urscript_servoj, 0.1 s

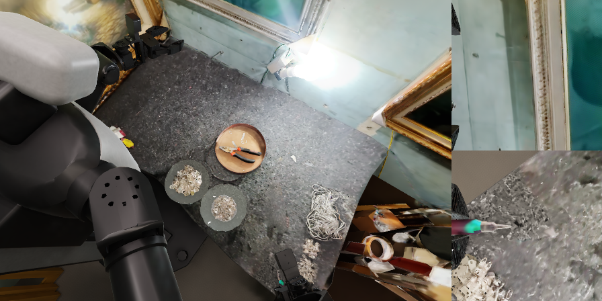R joints -74 -120 121 -101 -14 7 40, 57 -634 50, -1 1 -100, 81 -59 -1, 17. L joints -2 9 2 -121 10 42 -5, 597 225 243, 96 -14 -23, -15 -99 0, 92. Camera 58 -395 951, 30 21 -93, 57 -82 0
servoj([-1.2862, -2.0972, 2.1099, -1.7704, -0.2410, 0.1288, 0.7033]) # right
rq_move(209) # right
servoj([-0.0356, 0.1557, 0.0383, -2.1083, 0.1732, 0.7356, -0.0828]) # left
rq_move(0) # left

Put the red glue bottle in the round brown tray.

servoj([-1.2617, -2.1531, 2.0361, -1.8235, -0.2291, 0.1400, 0.7512]) # right
rq_move(238) # right
